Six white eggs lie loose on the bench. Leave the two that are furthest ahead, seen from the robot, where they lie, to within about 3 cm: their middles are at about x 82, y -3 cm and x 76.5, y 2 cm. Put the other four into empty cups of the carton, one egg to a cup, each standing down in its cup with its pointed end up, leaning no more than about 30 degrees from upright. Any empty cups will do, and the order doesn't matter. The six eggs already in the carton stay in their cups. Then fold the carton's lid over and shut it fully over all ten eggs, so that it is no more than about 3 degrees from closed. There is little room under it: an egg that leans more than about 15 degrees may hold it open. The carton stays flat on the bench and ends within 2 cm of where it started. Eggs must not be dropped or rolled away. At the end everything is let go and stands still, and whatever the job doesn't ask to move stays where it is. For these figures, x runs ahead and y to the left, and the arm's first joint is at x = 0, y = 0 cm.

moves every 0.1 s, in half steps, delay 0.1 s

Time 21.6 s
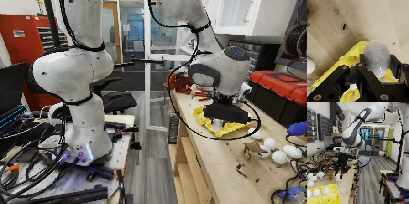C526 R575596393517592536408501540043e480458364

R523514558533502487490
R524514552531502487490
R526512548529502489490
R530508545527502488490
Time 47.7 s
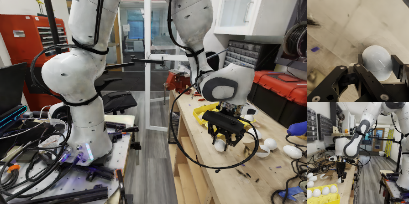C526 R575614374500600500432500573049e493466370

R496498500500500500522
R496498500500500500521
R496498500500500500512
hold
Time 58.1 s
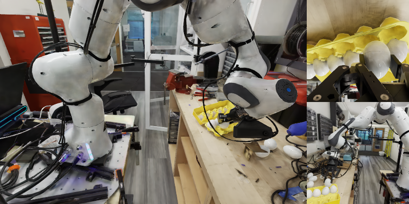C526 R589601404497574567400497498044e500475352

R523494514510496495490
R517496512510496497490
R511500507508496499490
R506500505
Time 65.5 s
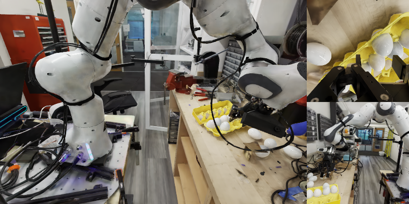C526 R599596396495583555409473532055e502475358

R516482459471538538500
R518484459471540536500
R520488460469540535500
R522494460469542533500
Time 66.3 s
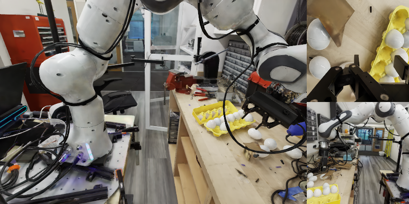C526 R607590385488593535441465572060e505478365

R530516456465544527500
R530518456465546527500
R528520456464546525500
R528522456464546523500
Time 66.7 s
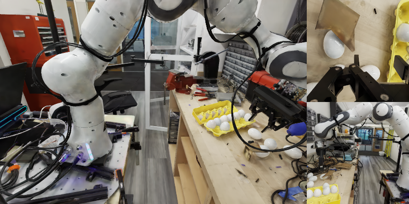C526 R612591380484596524465472589060e509484369

R528524456462546521500
R526526454462548521500
R524528454460548519500
R522532454460548519500
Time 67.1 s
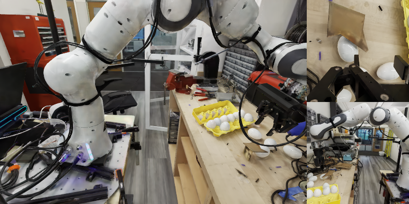C526 R616593376481597513488485598060e514491372

R518536455461546515500
R514536459465542513500
R509534465469536511500
R503530468475528510500
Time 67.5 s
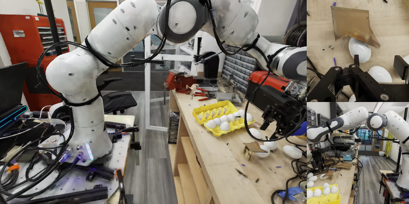C526 R618596373478597504506498600060e517498374

R499528470479522508500
R494526471481518508500
R492526473481516508500
R490524473483516507500
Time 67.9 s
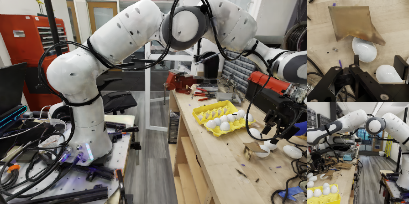C526 R619600371476597499516505599060e519503375

R490520477485512507500
R490514477487508507500
R490508479490506505500
R490506479492506505500
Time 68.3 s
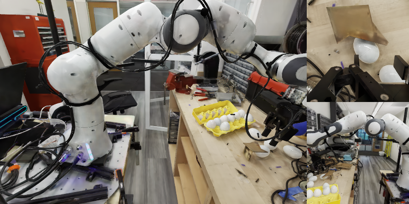C526 R619601371476597497519508598060e519504376

R488506479492506505500
R488506479492506505500
R489506483493504505500
R493506489496502504500
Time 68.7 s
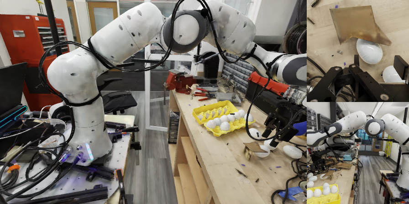C526 R619601369475597495521511597060e519504376

R498504496
hold
hold
hold
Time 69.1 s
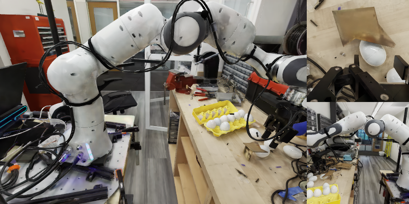C526 R618602368474596493521513597060e520505376

hold
hold
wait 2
R498506502502500500507
R496512502502500500507
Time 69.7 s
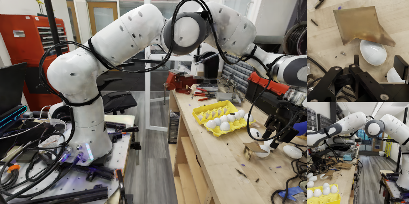C526 R618602368474596493521513597061e520506376

R496518500
R496522500
R496522500
R498522502
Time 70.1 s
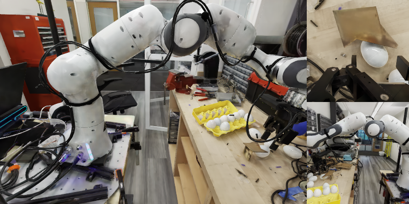C526 R617604367472596493521513597067e520507376

R498522502
R498522502
R498524502
R498524504
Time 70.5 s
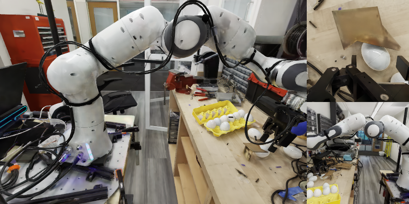C526 R617606367472596493521513597067e520507375

R496524504
R496524504
R496524504
R494524503
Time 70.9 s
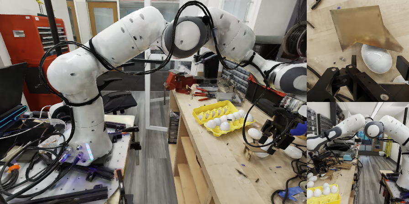C526 R616609367472596493521513597067e520508376

R496520504
R494520503
R494520503
R494520503
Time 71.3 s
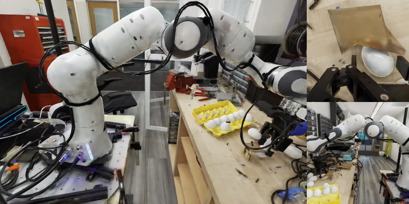C526 R615611367472596493522513597067e520508376

R493516505
R495510506
R497506506
R500504504
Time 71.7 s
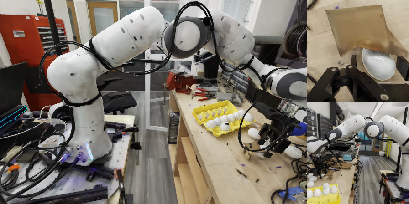C526 R615613367472596493522513597067e520508376

R500504504
R496502504
R492498503
R492494503
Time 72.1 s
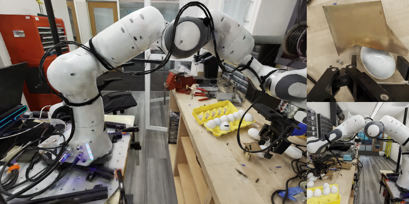C526 R616614367474596493522513597067e520507376

R492492503
R496494502
R498498502
hold
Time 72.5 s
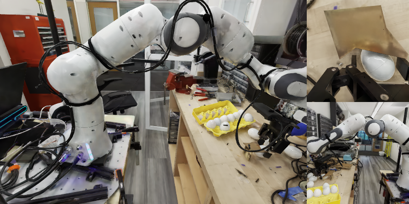C526 R615613367474596494521512597067e520506376

hold
R502504500
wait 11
R504504498
R506504499
R506504499500500500464
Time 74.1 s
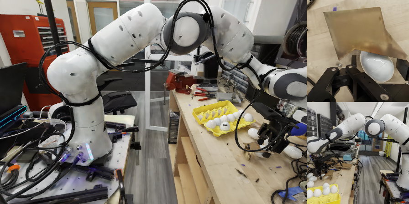C526 R614613367473596494521512597067e520505376

R506502499500498500464
R506502499500498500468
R504500498500500500478
R504502500500500500478
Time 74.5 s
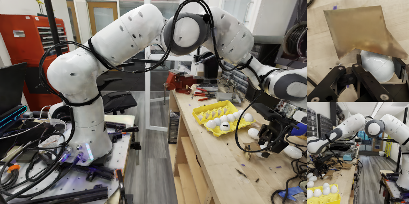C526 R615614367474596494521512597052e520506376

R502500500500500500478
hold
hold
hold
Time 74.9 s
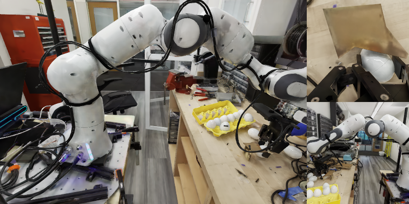C526 R615614367474596494521512597052e520506376

hold
R507498495
R513496491
R523484486
R532472483
R533446487
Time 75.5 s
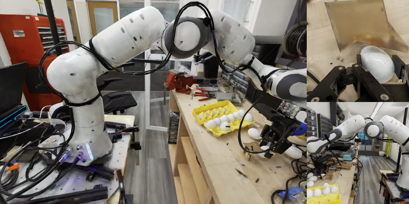C526 R617613366474596494521512597052e521508375

R533426491
R514402497
R498386500500498502490
R457390504500488502490
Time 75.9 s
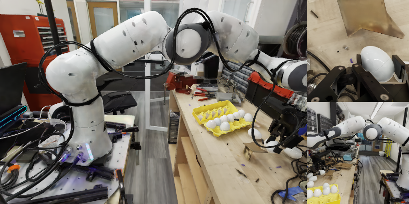C526 R622604365475597494521511597052e521511373

R447414503498488502490
R409416504498482504490
R387438504496478504490
R369452505496474502490
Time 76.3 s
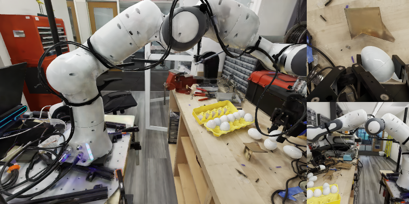C526 R618591366475597494514510598052e517498375

R361462506496474502490
R353478507496474502490
R351490507496472502490
R353500507496472500490
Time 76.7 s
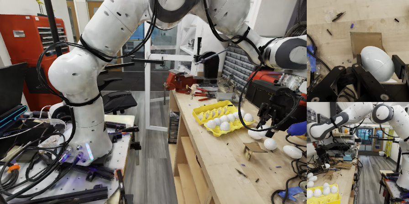C526 R604588367475596491503510599052e508482377

R359516506498472500490
R367528506498472500490
R377534505498474500490
R395544505496476498490
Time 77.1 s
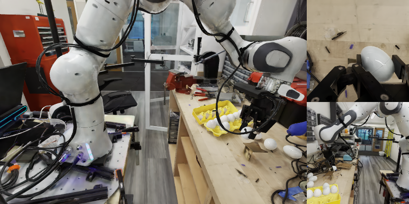C526 R591593368475596488493510599052e501474378

R415546507498478498490
R431544506498480498490
R445534507498484498490
R457526506498488496490
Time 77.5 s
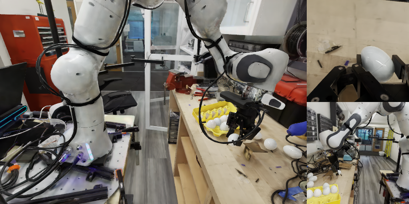C526 R582602368476596486485511598052e498471378

R469520505498490496490
R475516506498492496490
R480514504498492498490
R481514506498492498490
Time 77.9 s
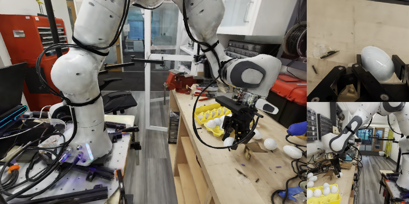C526 R579606368477596486483510598052e498471379

R484516505496492498490
R486518505496494498490
R486516505496494498490
R486510505498494498490
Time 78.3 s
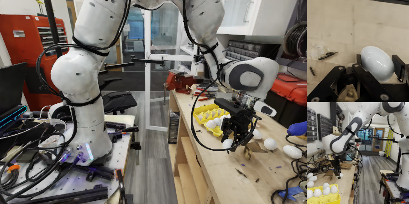C526 R579608368477596485482511598052e499471379

R487504507498494498490
R487500507498494498490
R487498507498494498490
R487498507498494498490
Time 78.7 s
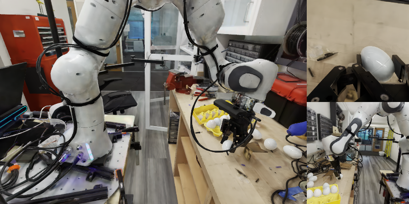C526 R579609368477596485482511598052e499472379

R488498505
R488494503
R490490501
R494488499
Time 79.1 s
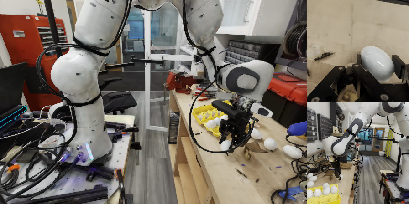C526 R578610369478596484479511597052e499472379

R496490500
R498496500
hold
R500504498
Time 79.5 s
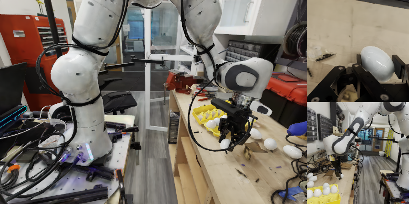C526 R577609369478596484479512597052e497470379

R502504498
R504504498
R504504500
R504504500
R504504500
R504504500
R504504500
R504504500
R504504500
R504502498
R504502498
R504502498
R504500498
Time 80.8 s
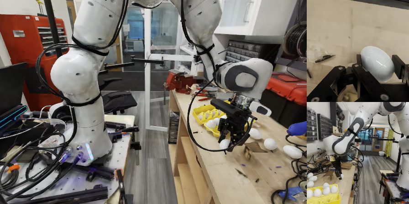C526 R576609369478596484480511597052e497470379

hold
hold
hold
hold
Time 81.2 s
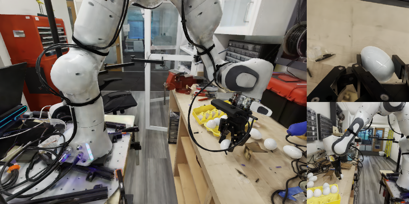C526 R577609369478596484480512597052e498471379

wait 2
R498506500
R498512500
R498518500
R500522500
R502522502
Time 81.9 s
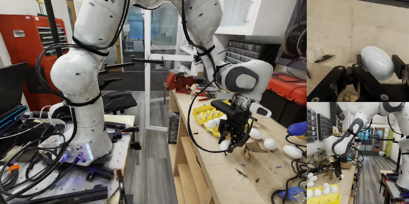C526 R577611368478596484480512597052e498471379

R504522502
R504514502
R504508502
R504504502
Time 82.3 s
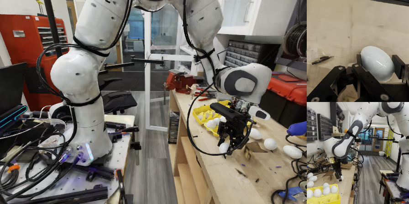C526 R577613368477596484479512597052e500473379

R504500504
R502500504
hold
hold
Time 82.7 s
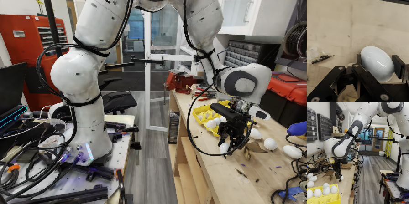C526 R577613368478596484479512597052e500473379

hold
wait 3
R498500500500502500520
R498500500500502500520
R498500500500500500520
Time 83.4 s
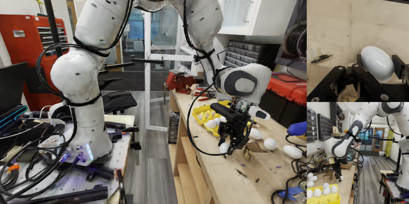C526 R577613369478596484480512597061e500473379

R498500500500500500511
hold
hold
hold
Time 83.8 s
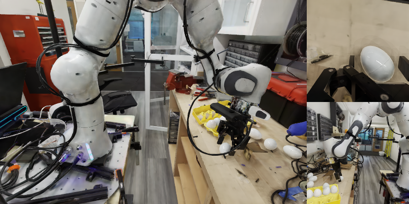C526 R577614369478596484480512597072e500473379

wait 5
R500498500507494495500
R500496500515490491500
R498490500523482486500
R494482499530476483500
R490476499534472479500
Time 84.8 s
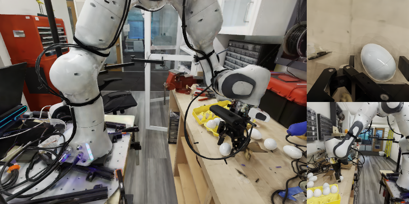C526 R578615369484598488476507597072e499472377

R488472501534468475500
R486472503535466473500
R486474503533466471500
R486478503531466471500
